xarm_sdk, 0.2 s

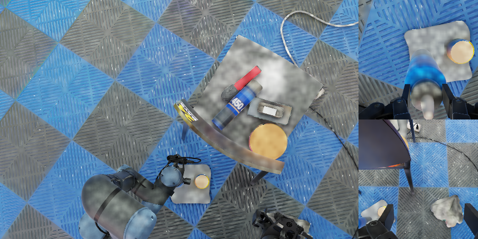R 378 -296 320, 47 -1 -88, -1 -100 1, 87. L 306 81 -179, 0 0 -100, 37 -93 0, 42. Camera 319 -59 1617, 13 15 -98, 53 -84 -6
right.set_servo_cartesian([377.9, -296.4, 320.0, 179.6, -28.1, -0.4])
right.set_gripper_position(846)
left.set_servo_cartesian([306.5, 81.4, -179.3, -179.9, 0.1, 21.7])
left.set_gripper_position(408)

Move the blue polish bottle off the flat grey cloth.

left.set_servo_cartesian([316.0, 121.2, -178.4, -180.0, 0.0, 21.8])
left.set_gripper_position(20)
